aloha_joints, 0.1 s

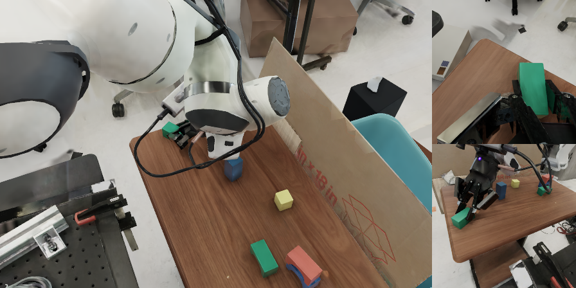R joints -4 48 19 -101 31 124 43, 517 278 26, -41 58 -71, 82 57 0, 29. Camera 373 -326 727, 24 59 -77, 93 -38 0
[-0.063, 0.840, 0.335, -1.770, 0.545, 2.168, 0.758, 0.35]

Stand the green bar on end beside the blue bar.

[-0.046, 0.759, 0.326, -1.818, 0.537, 2.173, 0.806, 0.00]
